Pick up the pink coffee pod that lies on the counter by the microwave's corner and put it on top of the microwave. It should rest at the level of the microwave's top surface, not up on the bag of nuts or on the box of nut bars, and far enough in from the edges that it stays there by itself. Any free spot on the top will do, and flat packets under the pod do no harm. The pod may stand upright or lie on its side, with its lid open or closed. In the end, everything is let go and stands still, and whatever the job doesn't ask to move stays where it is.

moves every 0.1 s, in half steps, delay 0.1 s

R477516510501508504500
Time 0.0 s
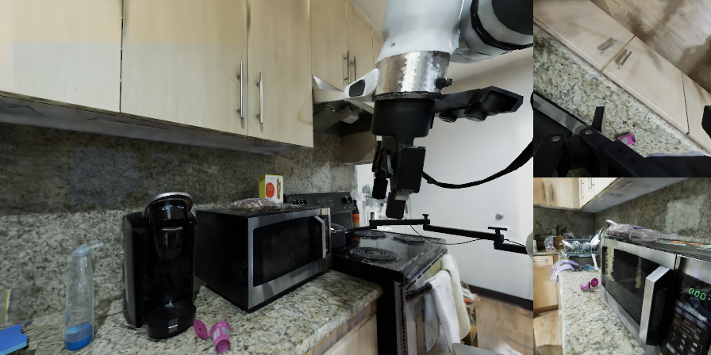C497 R549513336496596528474526407087e669464302

R451532520500518508500
R449534522500518508500
R437544527500522508500
R429548527501526511500
R422552529503530513500
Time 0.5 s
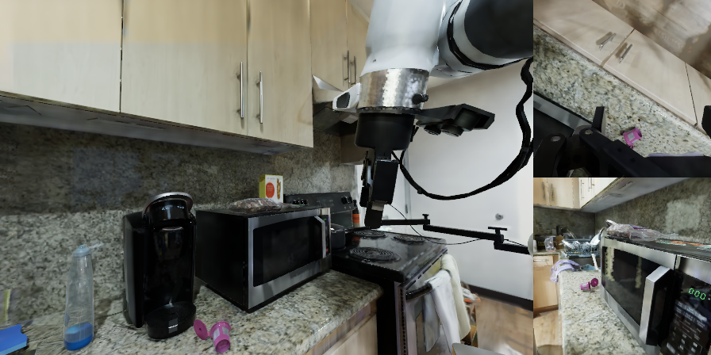C497 R540519340494596529464524410087e663462302

R436542525502524509500
R435542527502524509500
R430542529501526511500
R422544531503528513500
R435536527504524509500
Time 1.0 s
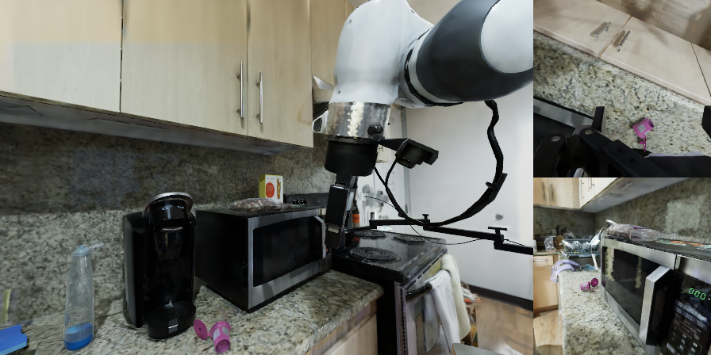C497 R529528344492595529448521417087e652457302

R430536529504524509500
R424536532503526511500
R415538534505528514500
R428530529504522509500
R426534528504524509500
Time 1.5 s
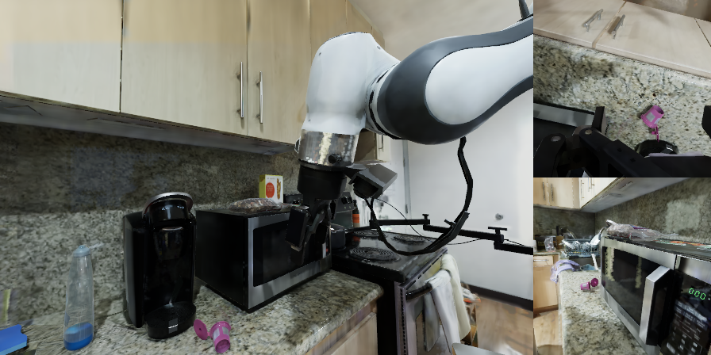C497 R517536349490594532435518426087e640454305

R422534529503526511500
R413540533503528513500
R427532526501522511500
R423536527499522510500
R418538530501524511500
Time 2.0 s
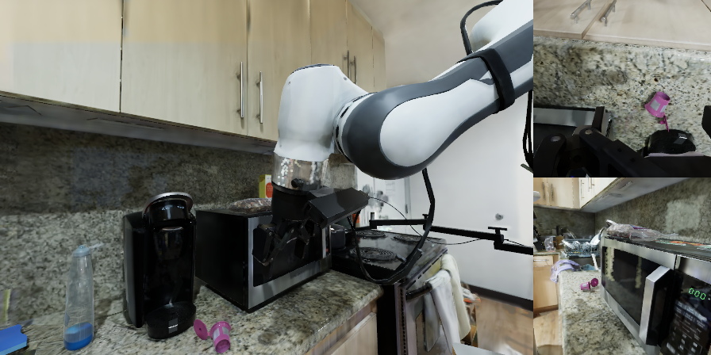C497 R507543354489593534425515435087e629452310

R411542533501528513500
R423536525501522511500
R423542527499524512500
R422546531499526512500
R417550534500528515500
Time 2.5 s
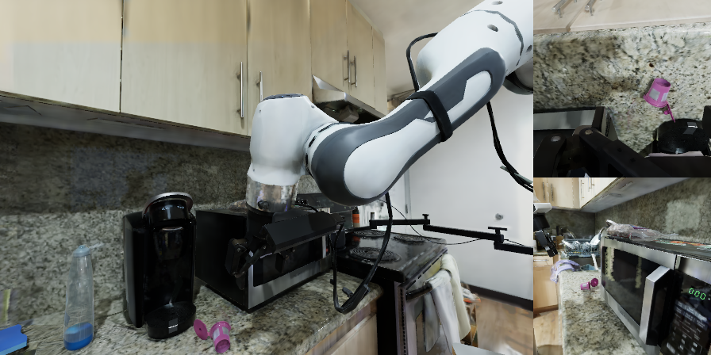C497 R496550359489592537416511447087e616452320

R427542526499522512500
R429550527498522514500
R430556531498524514500
R431560534500526515500
R441552528499522512500
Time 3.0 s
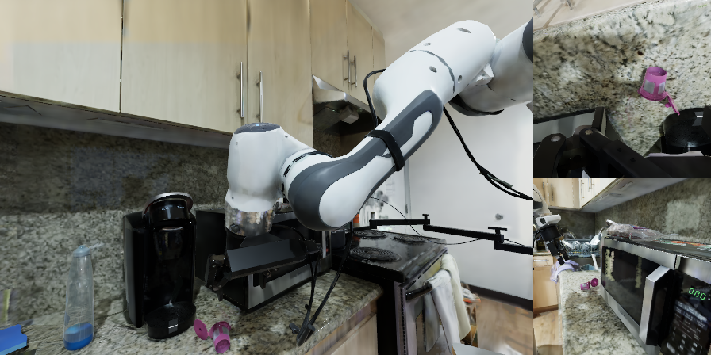C497 R486560365488591540408505461087e604455333

R448550526497516510500
R457544524498510506500
R463538521500506506500
R468532519501504504500
R471526515
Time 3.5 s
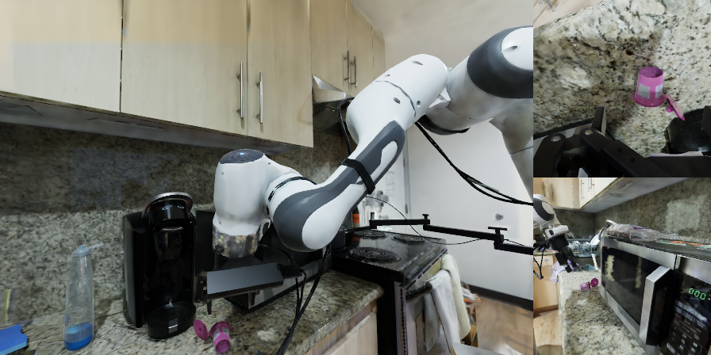C497 R480571370489591539405502468087e596460343

R474520514
R476516512
R479514511
R479514511
R479512511
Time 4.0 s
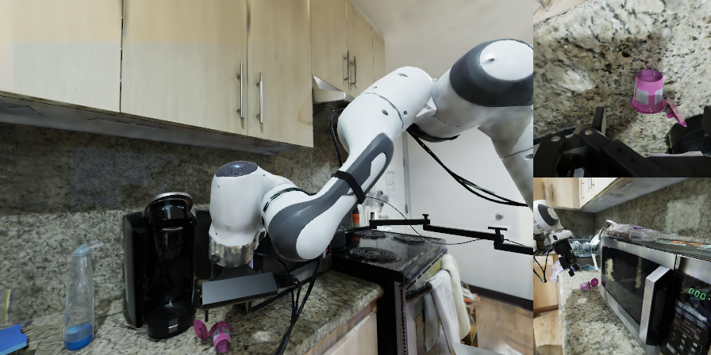C497 R478575371489591539405502469087e592462346

R481508510
R483504508
R484500506503502505500
R486496505503502505500
R486496505
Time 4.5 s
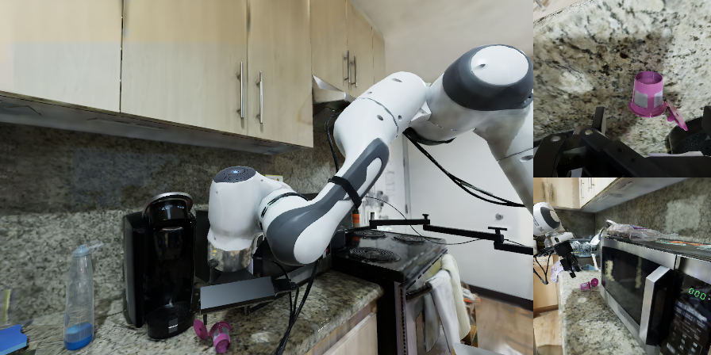C497 R477576372489591539405501469087e591463347

R489496503
R493498502
hold
hold
hold
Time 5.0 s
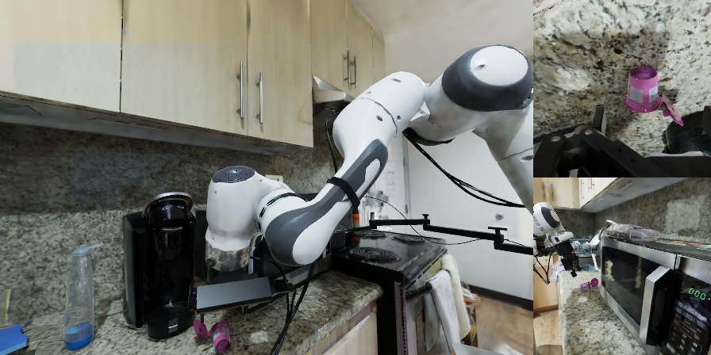C497 R476576372487591540405500470087e590464347

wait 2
R495528511500498500500
R492552523500496500500
R488570530500494500500
R490562524
R487554519
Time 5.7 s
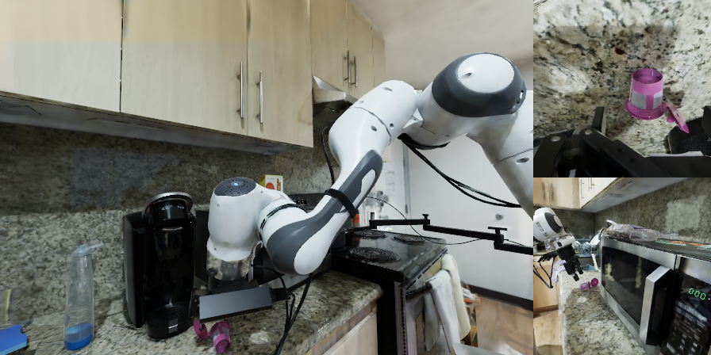C497 R475583376486590540406500467087e588466350

R486542515
R486534513
R489528512
R491524510
R491520510
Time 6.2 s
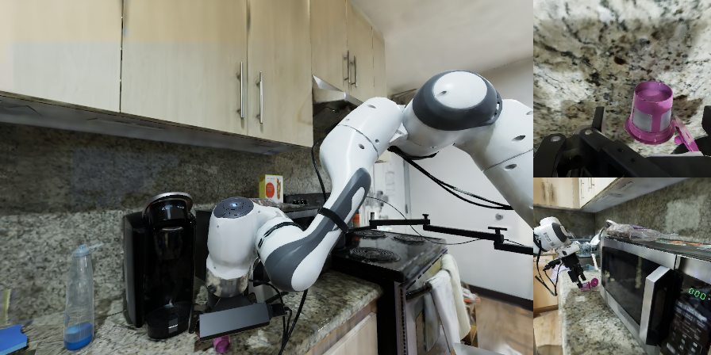C497 R474591379486591540406500467087e584470353

R492516508
R492516508500498500500
R494514509
R494512507
R495508505
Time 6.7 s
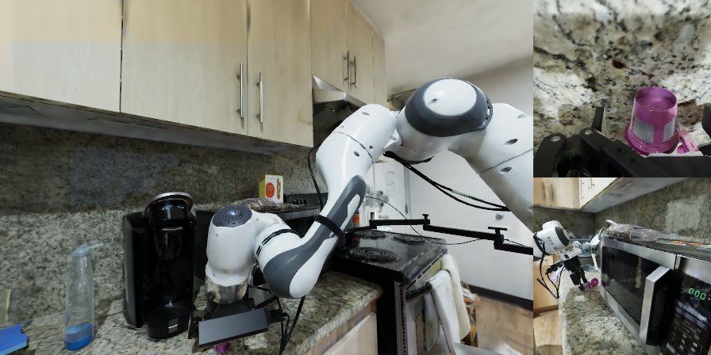C497 R473594380486591540406501466087e582472355

R495504503
hold
hold
R498496501
hold
hold
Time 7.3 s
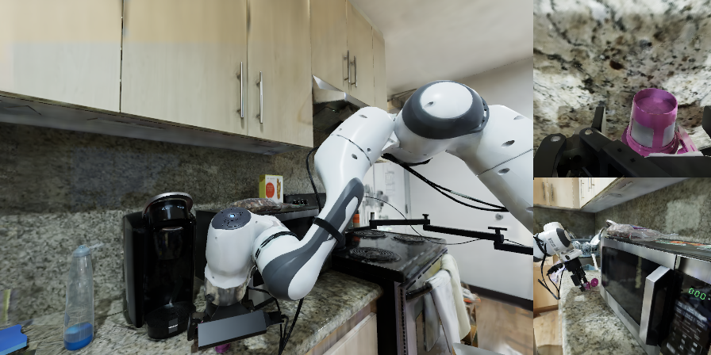C497 R472595381486591540406500466087e581473355

hold
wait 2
R502500499500500500460
R502500499500500500460
R502500499500500500460
R502500501500500500460
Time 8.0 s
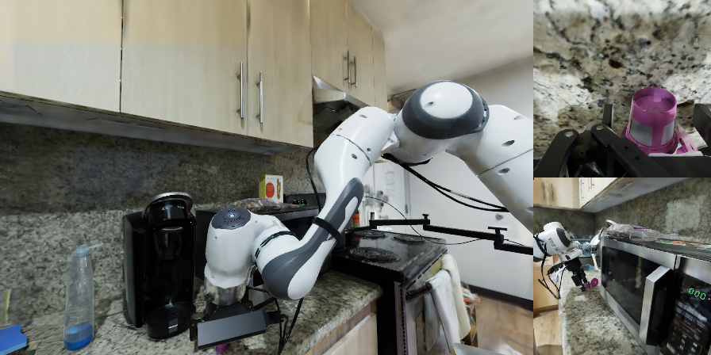C497 R472595381486591540406500466064e581473355

R502500501500500500460
R502500501500500500460
R502498499500500500460
R502500499500500500460
R502500499500500500460
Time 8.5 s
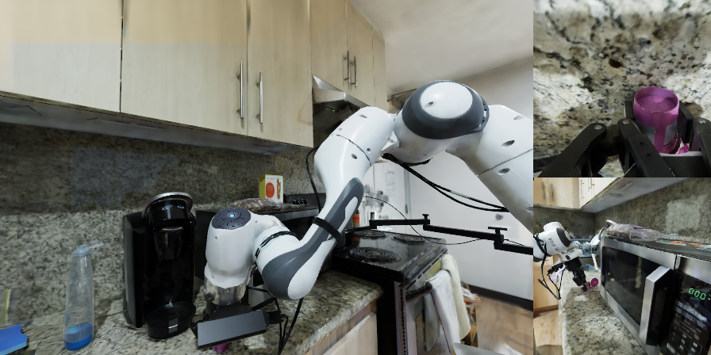C497 R472595381486591540406500466040e582473355

R502500499500500500460
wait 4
R518472488
R531444475
R554406467
R573374459499498498490
R595358477501492498490
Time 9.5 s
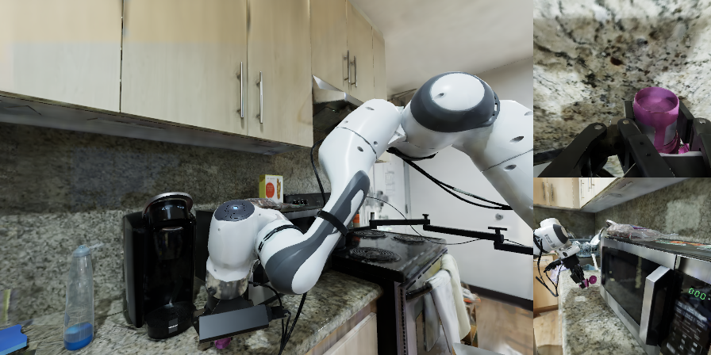C497 R474587377484591539406498466040e587468350

R614356501501488496490
R596398511501490496490
R601412533502488494490
R602420545501486496490
R606416561499484496490
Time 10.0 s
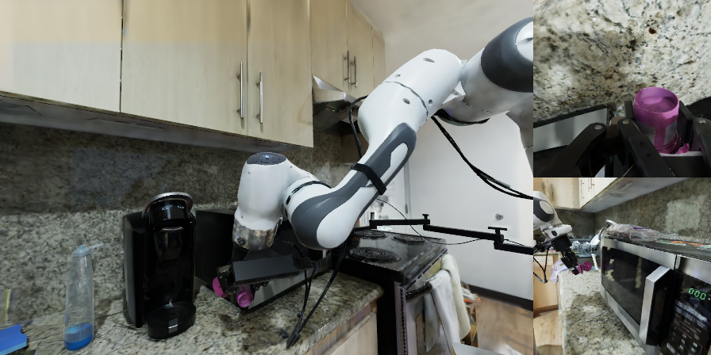C497 R489566380483591539408499461040e605455336

R611408574501484498490
R614402579502484499490
R612402577502482499490
R611404574502482499490
R607408571501480498490
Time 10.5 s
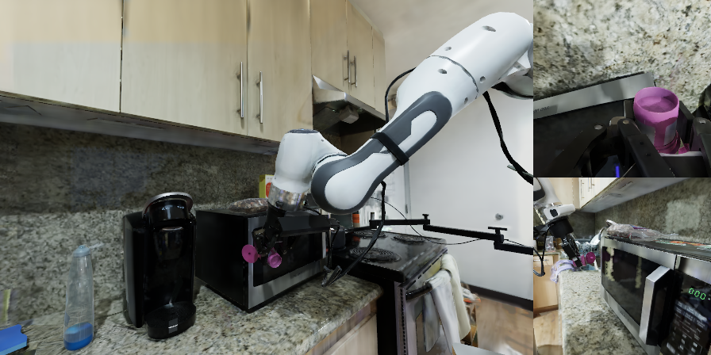C497 R507548397480590538411499454040e620451323

R605410566501480498490
R602414562499480496490
R600414559497480495490
R596416558495480495490
R592416559495480497490
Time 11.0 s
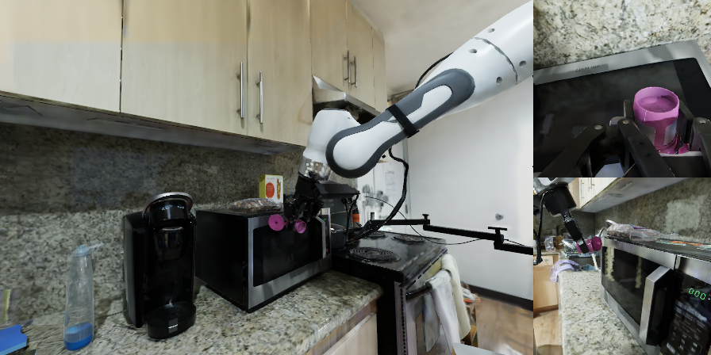C497 R527530414477590538415500447040e632451315

R587414562495478497490
R577414570495478497490
R570416580495478497490
R549434581495480497490
R529450580495480497490
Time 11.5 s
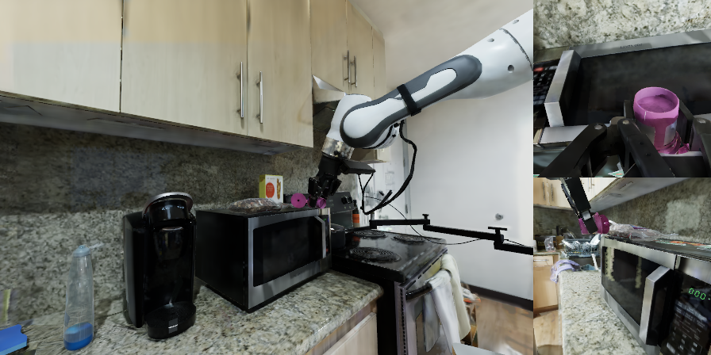C497 R546515430474589536419501441040e638452314

R512464580495480497490
R495480561495484497490
R484490568493484496490
R480494575492484498490
R479494590494484498490
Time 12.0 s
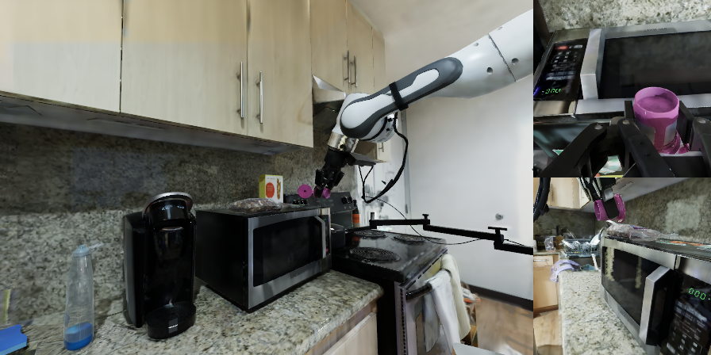C497 R550510442472590535423501437040e636451321

R478496575494486498490
R472502577495488497490
R462508581495490497490
R458510590495490497490
R462510575494490498490
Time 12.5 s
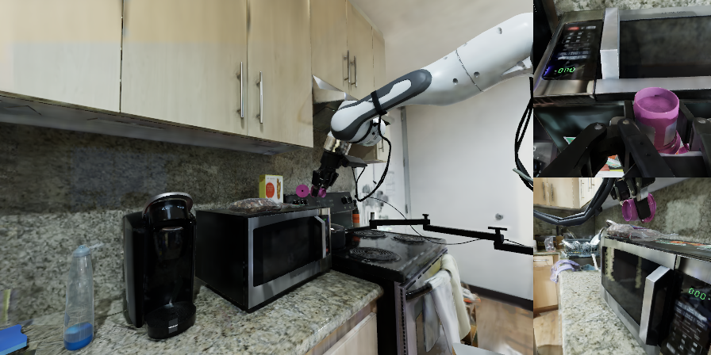C497 R550510457472590534424501435040e629451331

R459516578494490498490
R456518582494492498490
R455518585496492499490
R458516574496492499490
R462516569496492499490
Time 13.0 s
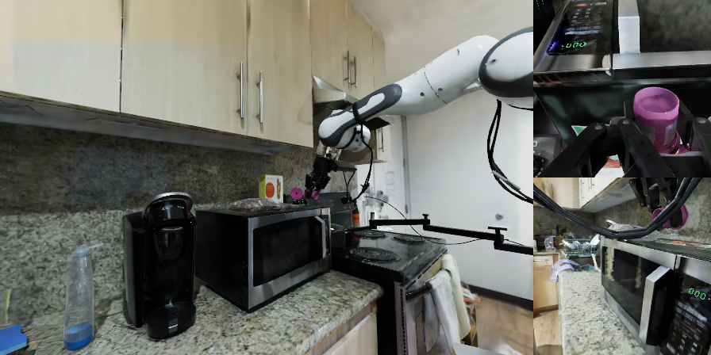C497 R546513471472590534424501435040e621453342

R465514561496492499490
R467512555496490499490
R471510548494490498490
R474510543494492498490
R476508535496492499490
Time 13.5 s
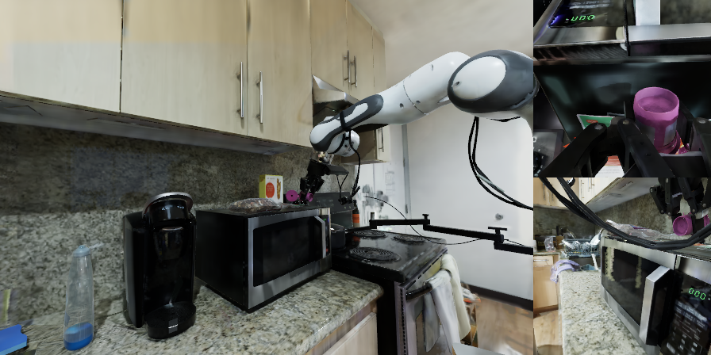C497 R543515479473590534424501435040e615456350

R477508531496492501490
R479508526496492501490
R479508526496492501490
R479508524496492501490
R480508520494490500490
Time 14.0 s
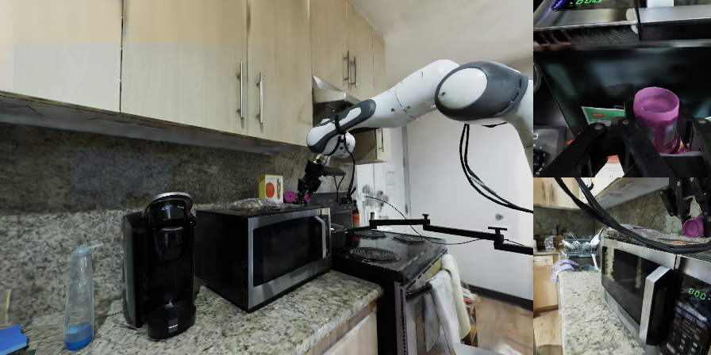C497 R542516484473590534424502435040e612457353

R482508514494490500490
R485506511496492501490
R486504507496492501490
R486504505496492501490
R487504503496492501490
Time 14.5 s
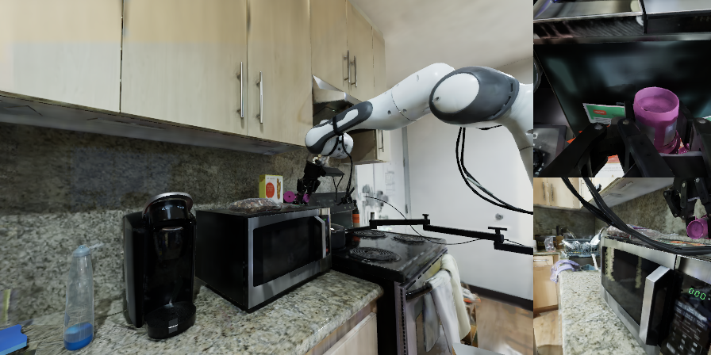C497 R541516485473590533424501435040e611458355

R489504503496494499490
R491504504
R491504502
R494502500
hold
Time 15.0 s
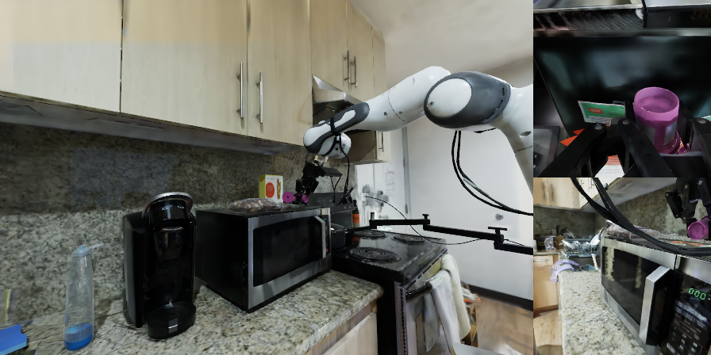C497 R540517486472591531426500432040e610459357

hold
R503498497
R503498497
R503498497
R501498496
R501498496
R501498496
R501498496
R503498497
R503498497
R503500497
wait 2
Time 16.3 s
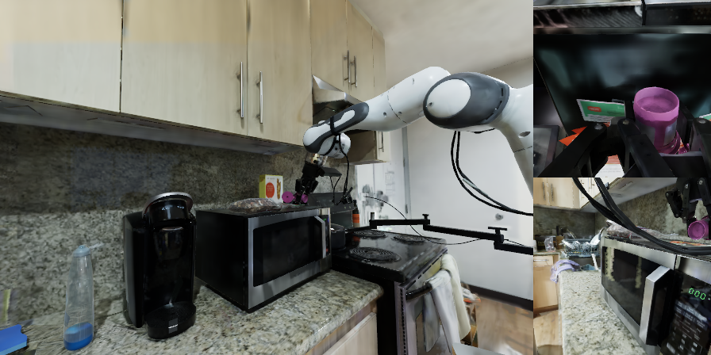C497 R539516486472591531427500432040e610460357

R501502498
R501502498
R501508498
R501514498
R501520498
R501522498
R500522500
R497520503
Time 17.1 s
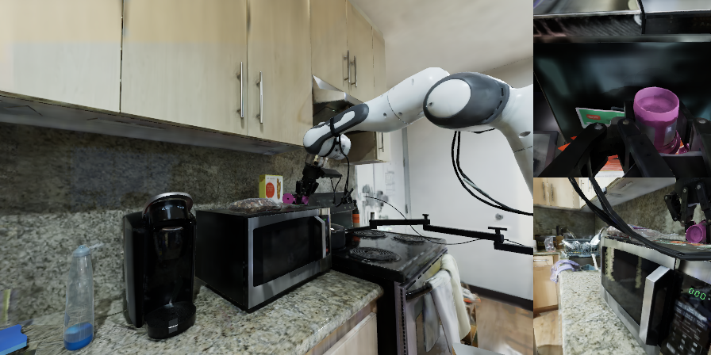C497 R540519485473592529426500432040e610460357

R497520505
R497514505
R497516505
R496516507
R494514507
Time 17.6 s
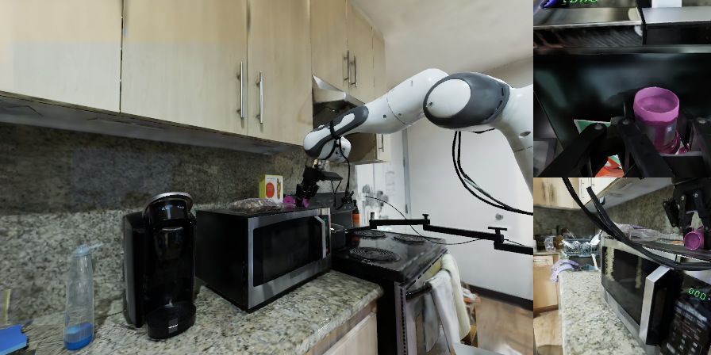C497 R540522485473592529426500432040e610460357

R495518505
R497522505
R497522503
R497528503
R498534501
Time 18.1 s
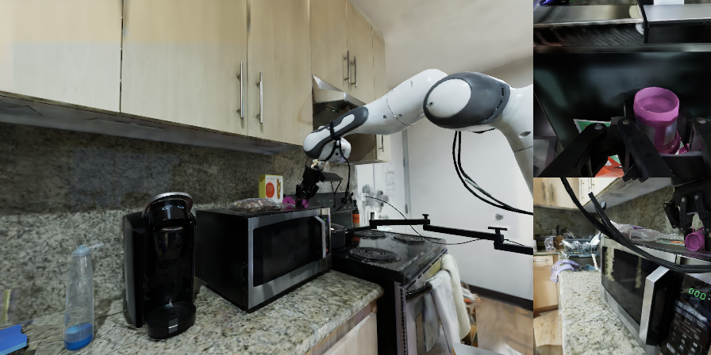C497 R540522485472591531426500433040e610459357

R498534501
R500500500
hold
hold
hold
R500500500500500500540
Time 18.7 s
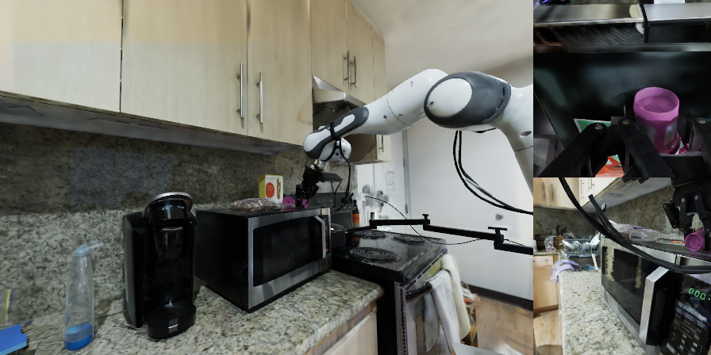C497 R540522485472591531426500433040e610459357

R500500500500500500540
R500500500500500500540
R499500502500500500540
R499500502500500500531
R499500502500500500522
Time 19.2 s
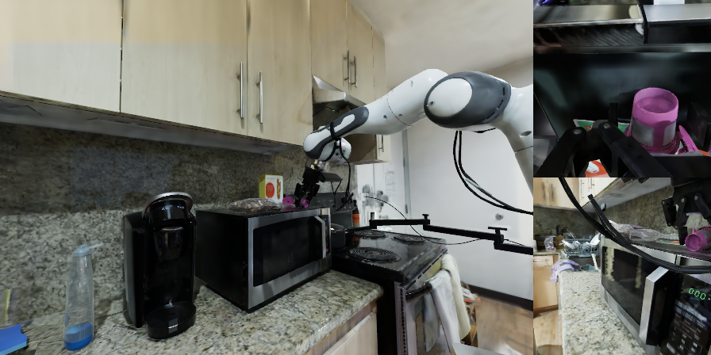C497 R540522485472591531426500433074e610459357

R499500502500500500513
hold
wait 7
R508476494
R515452483
R528422470
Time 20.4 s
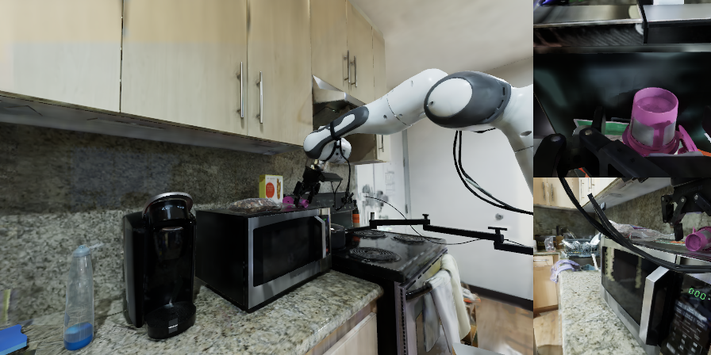C497 R540521485472591531426500433087e611459355

R540400457
R551390447
R559390441
R547426456
R532462473
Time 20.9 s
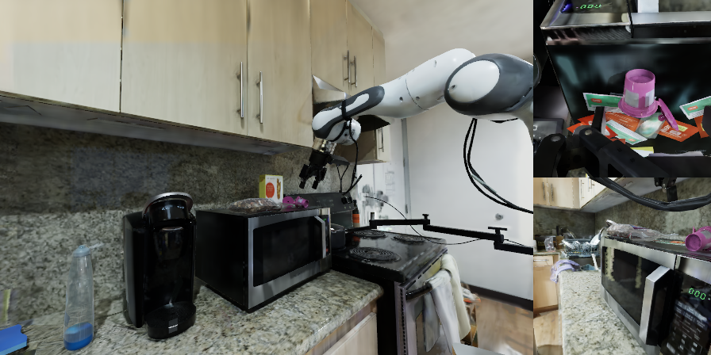C497 R547501476470590530427498432087e616455349

R517496490502502494500
R511514499502504494500
R506516500
R502508501
R497498503
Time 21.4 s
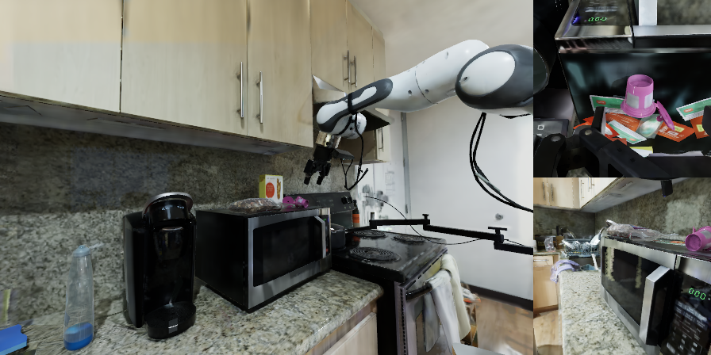C497 R549501475472591530427500432087e618454347

R495492503
R494492500
R496494499
R499496498
hold
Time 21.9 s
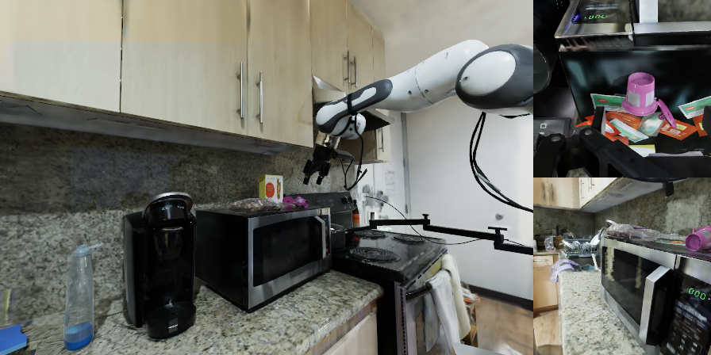C497 R549501475472591531426500433087e618454347

hold
hold
hold
hold
hold
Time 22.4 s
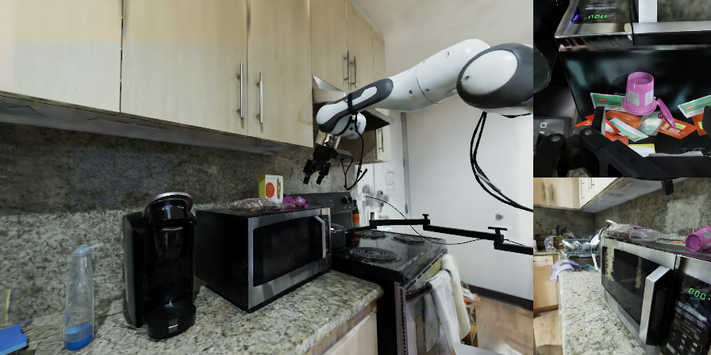C497 R549500475472591531426500433087e618454346

hold
hold
hold
hold
hold
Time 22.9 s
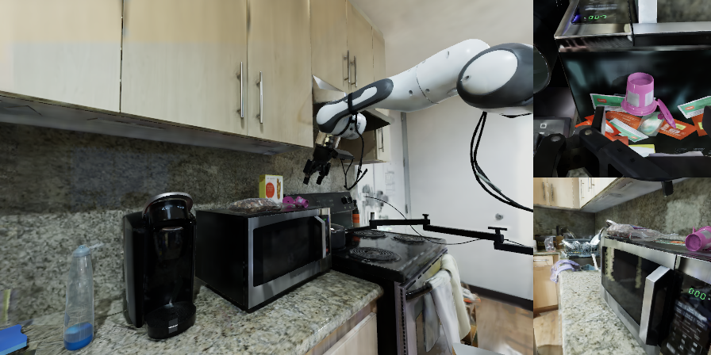C497 R549501475472591531426500433087e618454346

hold
hold
hold
hold
hold
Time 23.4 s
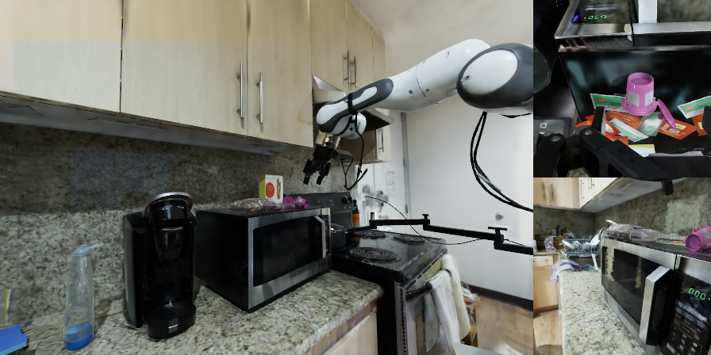C497 R549501475472591531426500433087e618454346

done
